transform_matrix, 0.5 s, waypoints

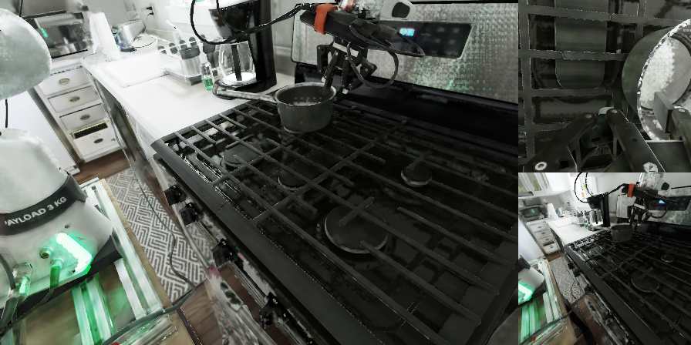R 601 -130 130, -8 25 -96, -6 96 26, 36. Camera 114 -512 377, 44 67 -60, 78 -62 -13
matrix: -0.995 -0.055 -0.079 0.601 -0.074 0.965 0.253 -0.130 0.062 0.258 -0.964 0.130; gripper: 0.036

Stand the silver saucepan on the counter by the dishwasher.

matrix: -0.996 -0.055 -0.076 0.592 -0.073 0.965 0.250 -0.122 0.059 0.255 -0.965 0.096
